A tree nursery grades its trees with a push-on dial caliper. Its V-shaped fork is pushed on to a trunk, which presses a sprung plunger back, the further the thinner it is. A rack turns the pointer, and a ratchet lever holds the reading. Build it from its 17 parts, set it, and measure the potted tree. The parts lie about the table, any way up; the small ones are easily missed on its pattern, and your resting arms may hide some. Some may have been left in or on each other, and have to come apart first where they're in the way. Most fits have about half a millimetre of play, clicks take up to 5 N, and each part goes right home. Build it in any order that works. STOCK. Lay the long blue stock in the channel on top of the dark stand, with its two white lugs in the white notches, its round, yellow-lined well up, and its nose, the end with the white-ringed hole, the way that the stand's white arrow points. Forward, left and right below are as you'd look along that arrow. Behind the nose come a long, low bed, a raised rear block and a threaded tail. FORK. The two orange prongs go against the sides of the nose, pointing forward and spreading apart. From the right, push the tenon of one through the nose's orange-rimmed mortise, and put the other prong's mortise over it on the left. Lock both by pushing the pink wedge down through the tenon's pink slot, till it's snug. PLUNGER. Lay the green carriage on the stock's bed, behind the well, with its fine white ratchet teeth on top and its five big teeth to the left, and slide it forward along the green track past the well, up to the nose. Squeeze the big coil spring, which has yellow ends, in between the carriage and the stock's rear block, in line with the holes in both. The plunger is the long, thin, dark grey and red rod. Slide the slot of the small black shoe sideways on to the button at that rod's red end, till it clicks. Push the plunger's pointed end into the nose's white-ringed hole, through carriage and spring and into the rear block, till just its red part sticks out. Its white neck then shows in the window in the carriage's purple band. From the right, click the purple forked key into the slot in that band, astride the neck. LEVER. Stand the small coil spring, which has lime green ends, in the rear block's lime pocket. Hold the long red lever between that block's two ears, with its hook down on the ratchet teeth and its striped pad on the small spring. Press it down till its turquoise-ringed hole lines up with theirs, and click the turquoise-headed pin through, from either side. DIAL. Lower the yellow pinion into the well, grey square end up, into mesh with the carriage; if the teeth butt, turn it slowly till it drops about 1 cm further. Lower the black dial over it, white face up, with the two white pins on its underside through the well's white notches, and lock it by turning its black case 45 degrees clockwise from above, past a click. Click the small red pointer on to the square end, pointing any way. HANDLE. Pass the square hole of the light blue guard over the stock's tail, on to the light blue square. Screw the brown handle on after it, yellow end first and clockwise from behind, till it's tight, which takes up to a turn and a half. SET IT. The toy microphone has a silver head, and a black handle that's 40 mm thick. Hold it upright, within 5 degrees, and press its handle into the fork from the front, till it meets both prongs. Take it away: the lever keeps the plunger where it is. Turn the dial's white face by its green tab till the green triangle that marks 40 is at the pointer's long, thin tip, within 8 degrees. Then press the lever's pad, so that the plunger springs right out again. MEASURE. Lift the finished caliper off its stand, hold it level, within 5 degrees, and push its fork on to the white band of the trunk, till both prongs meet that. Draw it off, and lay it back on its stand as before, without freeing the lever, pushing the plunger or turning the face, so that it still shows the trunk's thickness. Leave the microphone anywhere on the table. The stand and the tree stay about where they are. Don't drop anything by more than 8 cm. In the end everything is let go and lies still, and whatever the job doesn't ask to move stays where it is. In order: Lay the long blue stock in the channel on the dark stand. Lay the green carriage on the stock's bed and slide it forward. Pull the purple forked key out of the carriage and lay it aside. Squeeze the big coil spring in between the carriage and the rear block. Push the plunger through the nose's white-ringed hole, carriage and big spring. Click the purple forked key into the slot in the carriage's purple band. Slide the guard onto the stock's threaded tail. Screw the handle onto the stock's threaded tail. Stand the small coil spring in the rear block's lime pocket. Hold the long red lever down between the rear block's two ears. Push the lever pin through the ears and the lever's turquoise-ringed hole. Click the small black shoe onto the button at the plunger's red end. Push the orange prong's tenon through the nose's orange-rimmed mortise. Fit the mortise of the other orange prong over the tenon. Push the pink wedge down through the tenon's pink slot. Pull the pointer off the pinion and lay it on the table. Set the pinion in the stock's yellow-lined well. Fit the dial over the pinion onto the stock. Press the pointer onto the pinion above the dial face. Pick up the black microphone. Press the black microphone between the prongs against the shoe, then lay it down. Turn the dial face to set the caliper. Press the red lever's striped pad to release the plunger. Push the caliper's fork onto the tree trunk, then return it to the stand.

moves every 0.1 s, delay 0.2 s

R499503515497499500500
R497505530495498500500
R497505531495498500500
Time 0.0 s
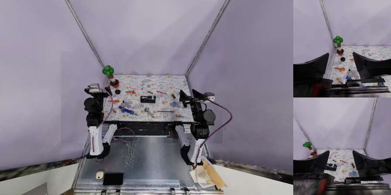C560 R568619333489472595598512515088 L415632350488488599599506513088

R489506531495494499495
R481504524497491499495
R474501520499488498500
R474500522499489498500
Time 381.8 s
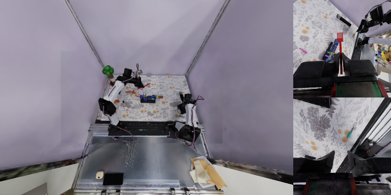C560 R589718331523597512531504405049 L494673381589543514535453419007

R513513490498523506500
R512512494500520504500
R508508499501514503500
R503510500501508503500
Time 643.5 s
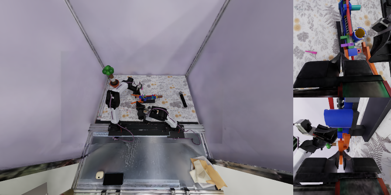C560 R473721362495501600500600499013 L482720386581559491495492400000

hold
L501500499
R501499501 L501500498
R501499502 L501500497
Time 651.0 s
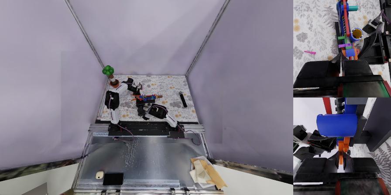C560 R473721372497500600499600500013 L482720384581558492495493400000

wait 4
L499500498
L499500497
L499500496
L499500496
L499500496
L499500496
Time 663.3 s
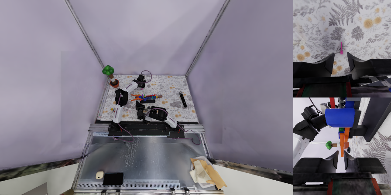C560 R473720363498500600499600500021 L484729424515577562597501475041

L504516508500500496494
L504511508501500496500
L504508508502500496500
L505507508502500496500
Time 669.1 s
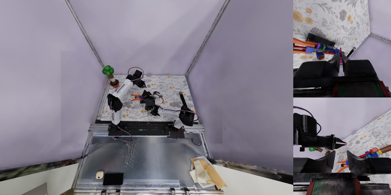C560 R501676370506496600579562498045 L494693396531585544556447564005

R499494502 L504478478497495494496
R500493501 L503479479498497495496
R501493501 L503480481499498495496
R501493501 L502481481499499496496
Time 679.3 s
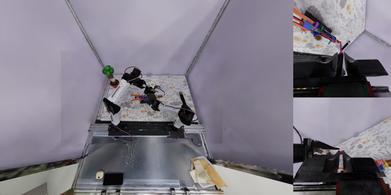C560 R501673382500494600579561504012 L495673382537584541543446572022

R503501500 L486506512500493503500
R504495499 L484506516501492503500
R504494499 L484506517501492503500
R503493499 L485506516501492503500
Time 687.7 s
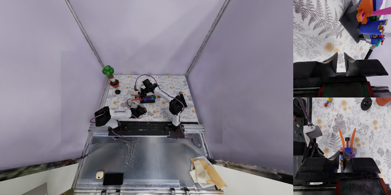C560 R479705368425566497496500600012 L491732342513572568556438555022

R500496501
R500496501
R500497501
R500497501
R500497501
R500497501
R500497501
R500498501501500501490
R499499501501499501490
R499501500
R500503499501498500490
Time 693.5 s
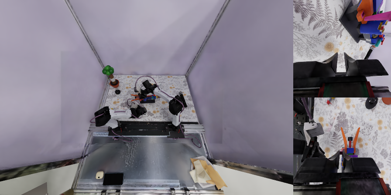C560 R480709365426567492492503600012 L491732342513572568556438555022

R493481513507501506490
R494483512507501505490
R496488509505501504490
R498491507504501503490
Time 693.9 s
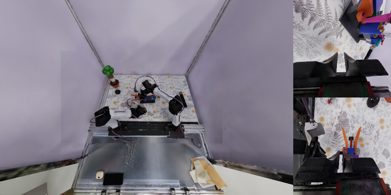C560 R479707365426567492493503600012 L491732342513572568556438555022

R499493505503501502490
R500494502
R501495501
R501496499
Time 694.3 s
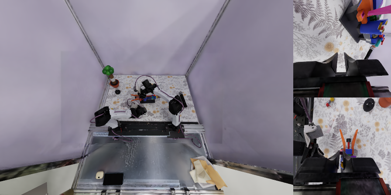C560 R478706367424565495493500600012 L491732342513572568556438555022

R501497499
R501498498
hold
R501502499
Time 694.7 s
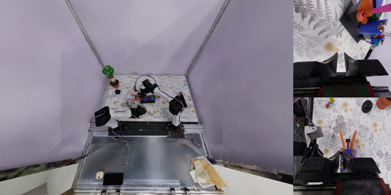C560 R478705367424565496493498600012 L491732342513572568556438555022

R501503499
R501503499
R501503499
R501503499
R501503499
R501503499
R501503499
R500503499
R501502499
R501503499
R501502499
R501502499
R500502499
R501502499
R500502499
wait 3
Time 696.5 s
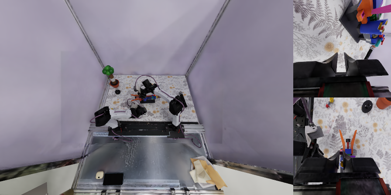C560 R478705367424565496493499600012 L491732342513572568556438555022

hold
R500501501
R500502500
R500503500
R500504500
R500504500
R499503501
R499503501
R498503502
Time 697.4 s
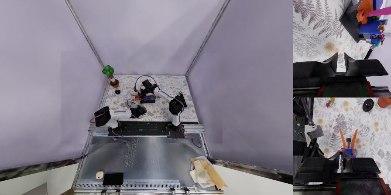C560 R478706366424565495493499600012 L491732342513572568556438555022

R498503502
R498501503
R498501504
R498502504
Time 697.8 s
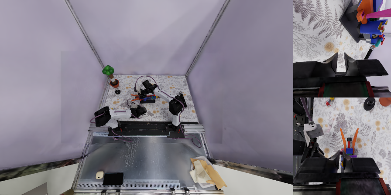C560 R479707366425566495493500600012 L491732342513572568556438555022

R497502503
R497502503
R497502503
R498502504
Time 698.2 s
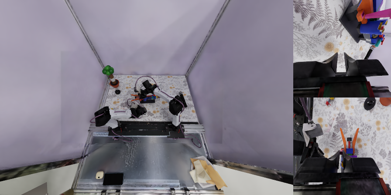C560 R479708366425566495493500600012 L491732342513572568556438555022

R498503503
R498502503
R497501503
R497499503
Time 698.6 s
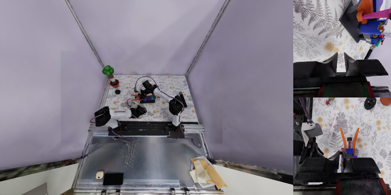C560 R479709366425566495493500600012 L491732342513572568556438555022

R497499503
R497499503
R498499503
R498499502
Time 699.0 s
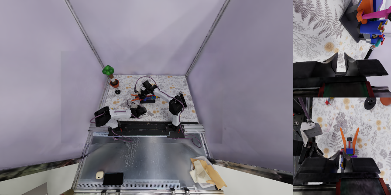C560 R478709366425565495493500600012 L491732342513572568556438555022

hold
hold
hold
hold
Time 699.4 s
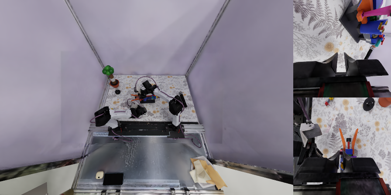C560 R478708367424565496493499600012 L491732342513572568556438555022

R501501501
R502501502
R502501502
R502501502
R502502503
R502502503
R502503502
R501503501
R501504501
R501505501
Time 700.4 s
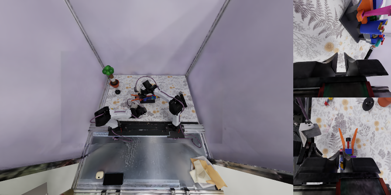C560 R478709367424565496494499600012 L491732342513572568556438555022

R501505501
R501506501
R501506501
R500506501
R501506501
R501507501
R501508500
R501507500
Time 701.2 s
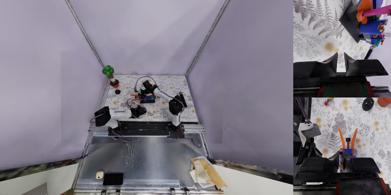C560 R478709367424565496494498600012 L491732342513572568556438555022

R500507501
R500506501
R501506501
R501506501
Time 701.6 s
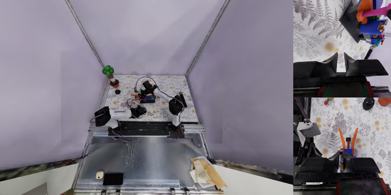C560 R478710367424565496494498600012 L491732342513572568556438555022

R501506500
R501506500
R501506500
R500505500
R500503500
R500503500
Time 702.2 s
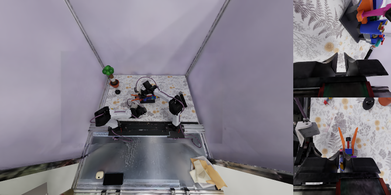C560 R478710367424565496494498600012 L491732342513572568556438555022

R500502500
hold
hold
hold
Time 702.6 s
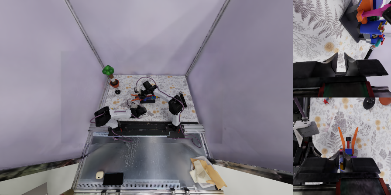C560 R478711367424565496494499600012 L491732342513572568556438555022

hold
R500500500
hold
R499501500
R499502500
R499503500
R499504500
R499505500
R499505500
R499506500
R499506500
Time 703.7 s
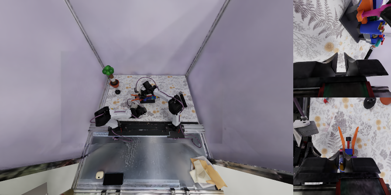C560 R478712368424565496493499600012 L491732342513572568556438555022

R500506500
R500507499
R500507499
R501508498499500499490
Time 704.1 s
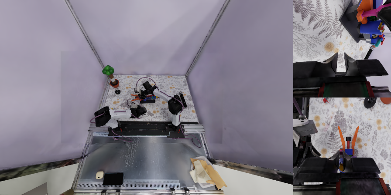C560 R478713368424565496493499600012 L491732342513572568556438555022

R502507498
R503508497498501498490
R503510497498501498490
R504511496497501497490
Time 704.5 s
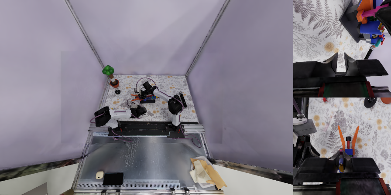C560 R478714368424565496493499600012 L491732342513572568556438555022

R504510496497501497490
R504509496497501497490
R504509496497501497490
R504509496497501497490
R504509496498501497490
R503509496498501497490
R503509496498501497490
R504508497498501497490
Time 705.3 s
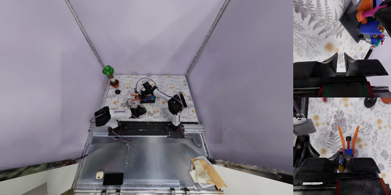C560 R478714368424565496493498600012 L491732342513572568556438555022

R504508497498501497490
R503508497498501497490
R503508497498501497490
R503508497498501497490
R504507497498501497490
R504508497498501497490
R504508497498501497490
R504507497498501497490
R504508497498501497490
R506512496497501495490
R509517496496502494490
R510521495495502492490
R512525494494502491490
R511525494494502491490
R510525494494502492490
R507518496496501494490
R503512497497500497490
R501505498498500498490
R499498500500500500490
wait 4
R500500499500500499514
R501500498499500499513
R505496498499500499512
R507487500
R508478501
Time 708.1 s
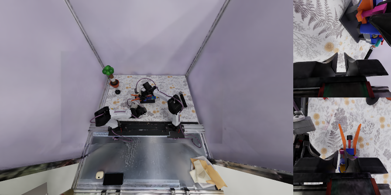C560 R479716367425566494493501600023 L491732342513572568556438555022

R511473501
R514465503502500503500
R516458505504500503500
R514458506504500504500
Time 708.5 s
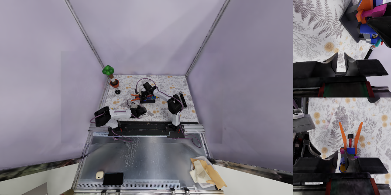C560 R480717367426566493493502600024 L491732342513572568556438555022

R512461505505501504500
R508465505506500504500
R505468505506500504500
R503469506507500504500
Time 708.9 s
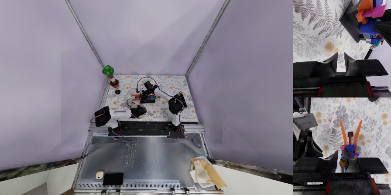C560 R483714367426567492493505600024 L491732342513572568556438555022

R503470506506501504500
R501471506507501504500
R498476507507500505500
R493483506506499505500
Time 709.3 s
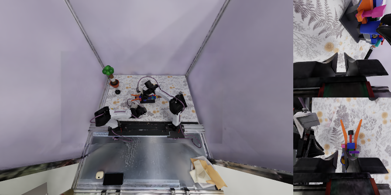C560 R485711366427567492494505600024 L491732342513572568556438555022

R493493504504498503500
R494500503502499502500
R494501502
R495502502
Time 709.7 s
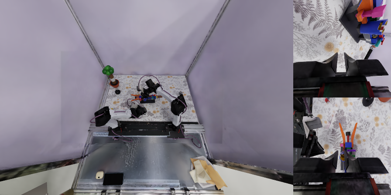C560 R485706368425566496494500600024 L491732342513572568556438555022

R496503501
R498503500
R499504499
R500505499
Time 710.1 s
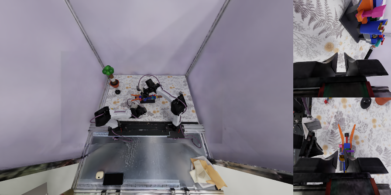C560 R485705369424565497494498600024 L491732342513572568556438555022

R500505499
R500505498
R500505498
R500505498
R500505499
R500504499
R500504499
R501502498
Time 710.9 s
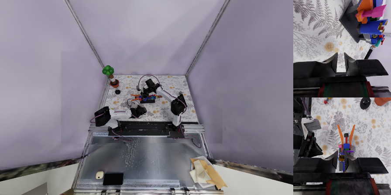C560 R484705369424564497494498600024 L491732342513572568556438555022

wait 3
L485502496496501504500
L471504493492502507500
L459507489489503511500
L450508488487503512505
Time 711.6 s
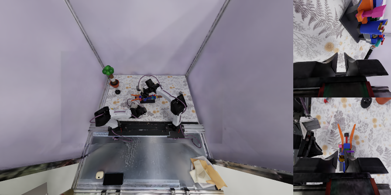C560 R484706369424565497494498600024 L490731342513573568556438555022

L447509486486504514505
R500498500 L448509486487504513500
L448507486487504512500
L448508485486505512500
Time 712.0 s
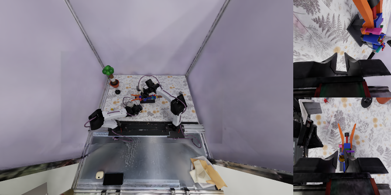C560 R484707369424565496494499600024 L477730342508578562557446562026

L451508486486505512500
L452507485486506512506
L452507484485506511506
L455506484486506510505
